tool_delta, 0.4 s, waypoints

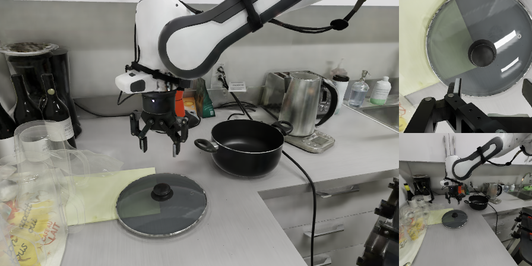R -89 348 556, -2 100 -3, 98 2 -21, 75. Camera 515, 1 46 89, 100 -2 0

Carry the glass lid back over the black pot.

R495488505497503493499
